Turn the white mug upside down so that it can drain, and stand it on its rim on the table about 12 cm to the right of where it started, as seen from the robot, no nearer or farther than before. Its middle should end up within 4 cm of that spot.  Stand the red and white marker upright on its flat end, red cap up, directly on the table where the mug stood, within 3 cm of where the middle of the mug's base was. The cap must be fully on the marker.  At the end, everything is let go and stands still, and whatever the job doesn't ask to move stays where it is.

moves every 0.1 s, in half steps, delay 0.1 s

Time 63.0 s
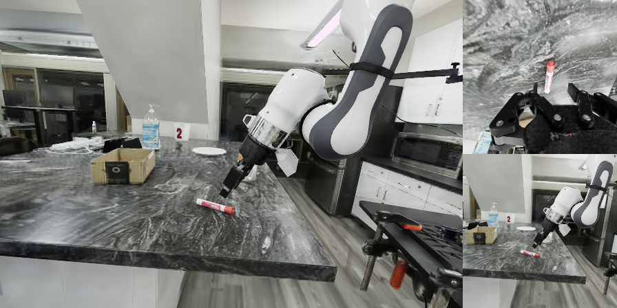C512 R501553368458589518461501408061e589413332

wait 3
R484526506
R472552513
R472552513
R461560514
R457562515
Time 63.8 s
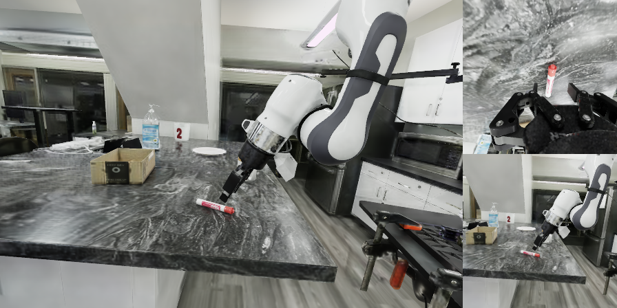C512 R501557369460590518461501408061e587416333

R455556515
R457550513
R464536511500504506500
R469524506500504506500
R476516504499504504460
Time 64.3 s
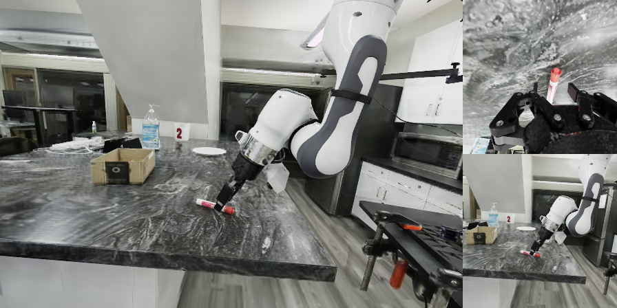C512 R498564371459590518462502408061e582423334

R478510504499504504460
R481508503499504504460
R482508504499504504460
R485510502499504504461
R489508501499504502470
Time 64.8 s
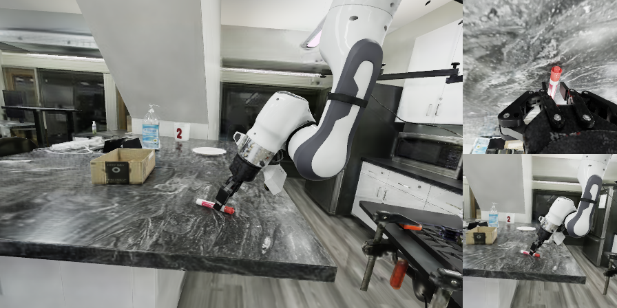C512 R496565371459589519461501408025e581424335

R494506500499502502479
R499504498500502500484
R501504496500500500484
R503504497500500500484
R503504497
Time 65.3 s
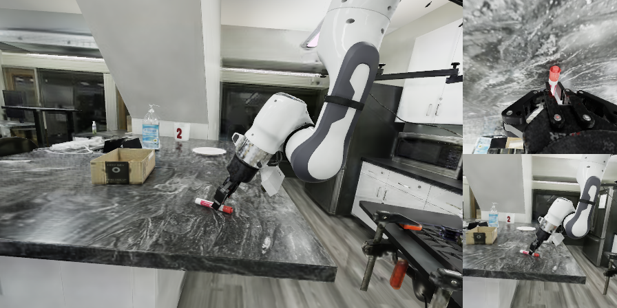C512 R494566372458589519460500408016e580425334

R505504497
R505504497
R505504497
R506484500
R506464502
R509444506506490487490
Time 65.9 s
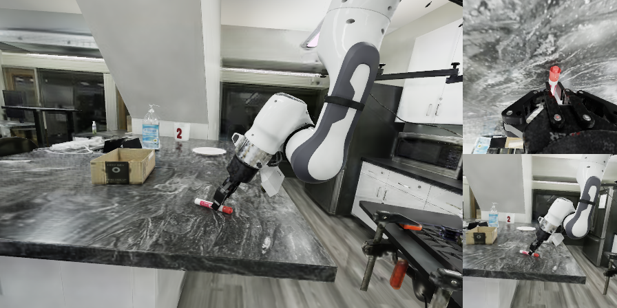C512 R494566371457588519460500408016e580425334

R512426509513480476490
R514416516520470466490
R513414522523464463490
R514424531523462463490
R519436536523460463490
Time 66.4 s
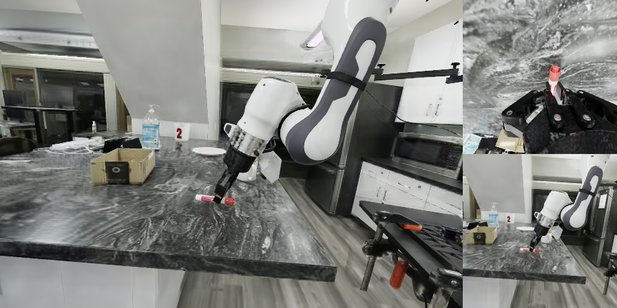C512 R495559372469593521472512405016e584419334

R521446545523460461490
R521450551523460461490
R520450555523460461490
R520448557523460461490
R519446561525460461490
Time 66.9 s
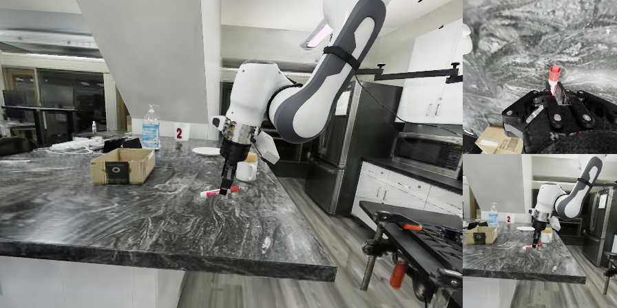C512 R499555377486595528498528404016e588416335

R520446563525460461490
R520446565525460461490
R521446568525460461490
R521448570525460461490
R521448570525460461490
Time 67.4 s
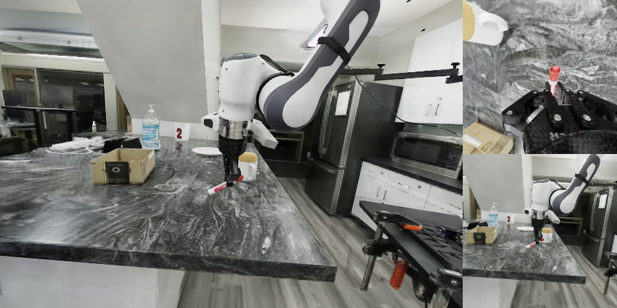C512 R503551385501592538527536411016e588416335

R520450572525460461490
R518452573527460462490
R517456575527460460490
R517458577527462460490
R516458579529462460490
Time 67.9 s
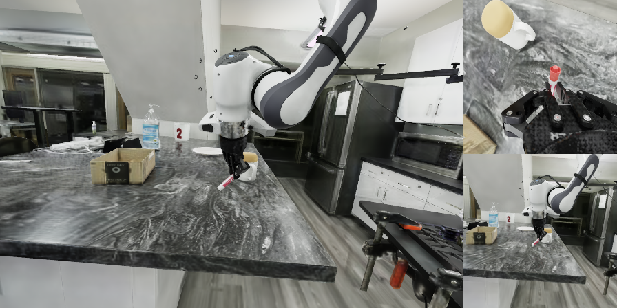C512 R507548393512586550554537425016e587416335

R514458580529462460490
R512458578529460460490
R513456576529462460490
R511456573529462460490
R510456571529462460490
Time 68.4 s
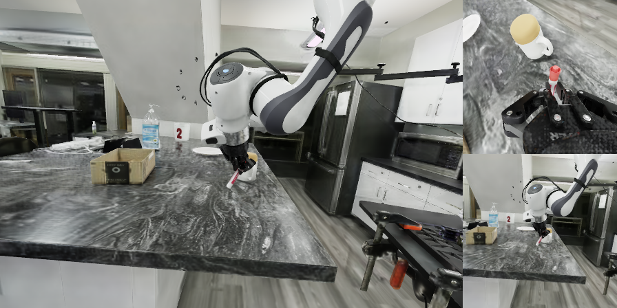C512 R511546402517575564577530444016e585419333

R508458569529462460490
R508460564527462460490
R504460561527462460490
R503460557529462460490
R502464552529462462490
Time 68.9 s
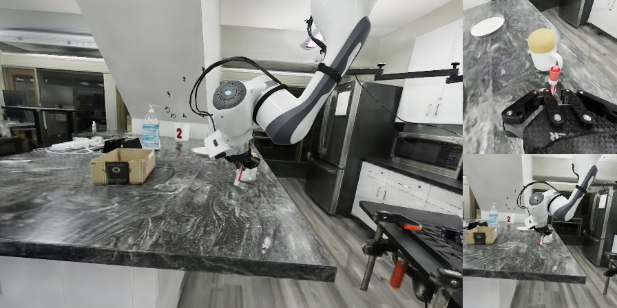C512 R513546410517561577593515467016e582422331

R504468547529462462490
R504482540522474471490
R505490535515484481490
R502490530511492490490
R499486529510494494490
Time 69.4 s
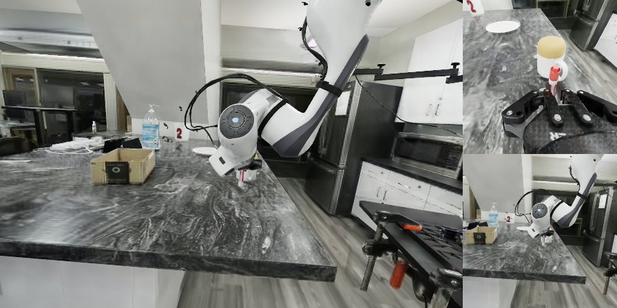C512 R515548414514551585599501484016e579426329

R492482529509494498490
R488482528509494498490
R488480528508496500490
R487484525508496502490
R489488524508496502490
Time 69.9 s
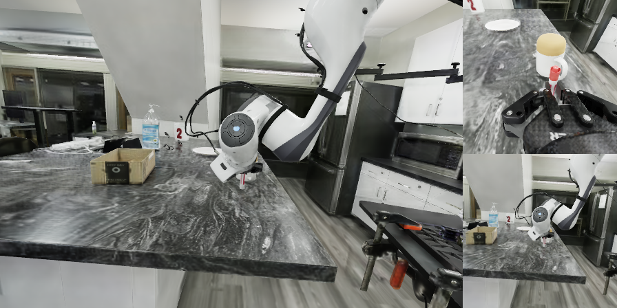C512 R515551414514549586599499485016e578427329

R489488524508496502490
R492488523506496502490
R492488523506498502490
R492488523506498502490
R492488523506498502490
R492488521506498502490
R495488519
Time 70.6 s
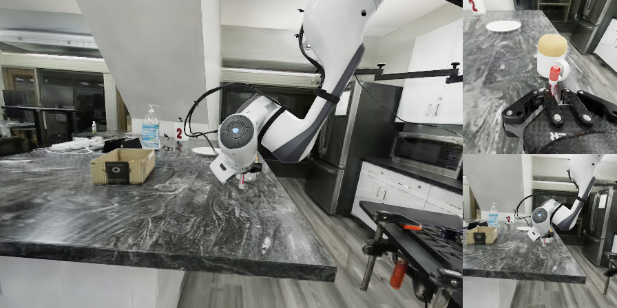C512 R515551415513548586599499485016e577428329

R495488517
R496488515
R497488512
R496488507
R498490501
